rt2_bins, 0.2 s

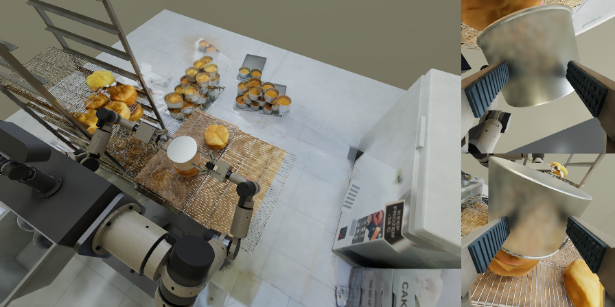R 397 -159 182, 9 98 -19, 90 0 43, 62. L 397 -10 183, 9 -98 -19, 90 0 43, 62. Camera 47 -521 1036, 45 24 -86, 48 -88 1

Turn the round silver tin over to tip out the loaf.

0 117 125 135 138 96 133 57 116 124 134 118 96 124 60
